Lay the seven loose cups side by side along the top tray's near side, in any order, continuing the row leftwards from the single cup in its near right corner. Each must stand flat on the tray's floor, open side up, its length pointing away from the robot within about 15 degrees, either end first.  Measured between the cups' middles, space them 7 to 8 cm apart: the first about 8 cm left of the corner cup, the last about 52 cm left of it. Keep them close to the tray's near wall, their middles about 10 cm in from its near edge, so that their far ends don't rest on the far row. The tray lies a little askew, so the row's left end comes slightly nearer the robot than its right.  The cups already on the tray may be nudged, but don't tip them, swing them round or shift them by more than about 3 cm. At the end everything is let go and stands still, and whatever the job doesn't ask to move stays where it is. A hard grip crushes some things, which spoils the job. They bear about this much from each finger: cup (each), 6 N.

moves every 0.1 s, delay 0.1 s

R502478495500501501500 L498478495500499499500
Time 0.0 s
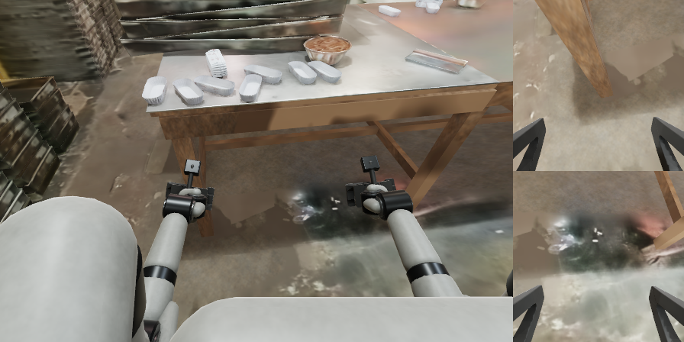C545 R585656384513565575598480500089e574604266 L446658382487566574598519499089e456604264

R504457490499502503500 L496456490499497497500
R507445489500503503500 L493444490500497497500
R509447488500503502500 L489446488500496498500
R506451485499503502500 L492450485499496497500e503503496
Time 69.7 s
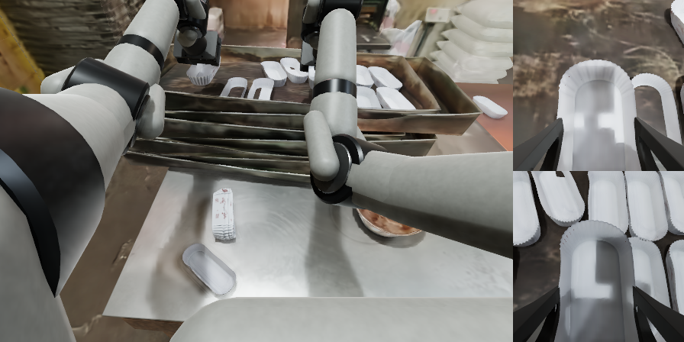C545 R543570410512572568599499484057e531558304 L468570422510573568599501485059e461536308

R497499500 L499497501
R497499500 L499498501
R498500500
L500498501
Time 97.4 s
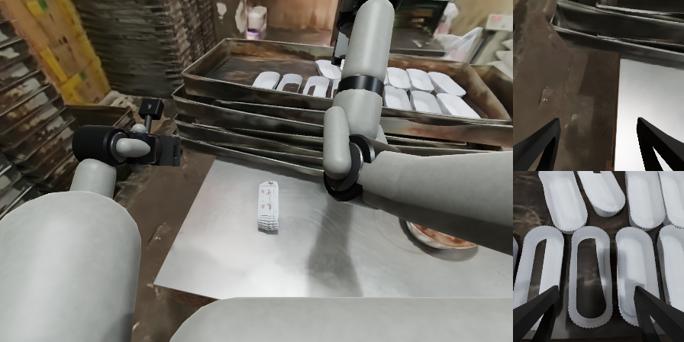C545 R564567412519572566596500472063e539560312 L447607377507567574600500491064e442596267

hold
hold
hold
hold
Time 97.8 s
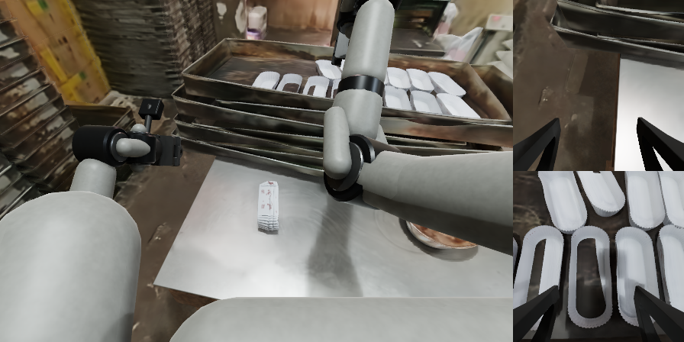C545 R564567412520572566596500472063e539560312 L447607377507567574600500491064e442596267

hold
hold
hold
hold
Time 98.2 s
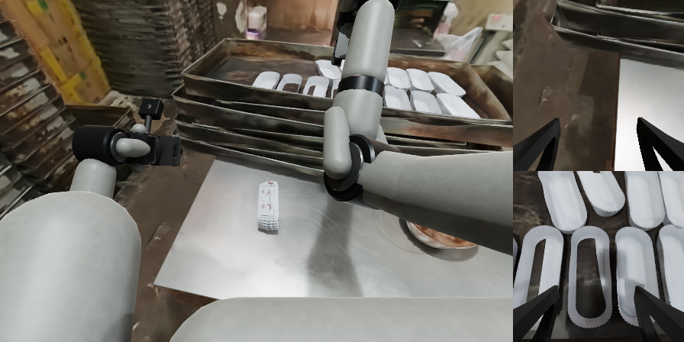C545 R564567412520572566596500472063e539560312 L447607377507567574600500491064e442596267

hold
hold
hold
hold
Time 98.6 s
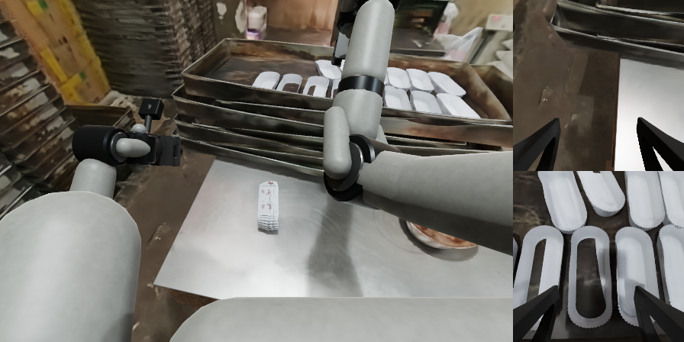C545 R564567412520572566596500472063e539560312 L447607377507567574600500491064e442596267

done
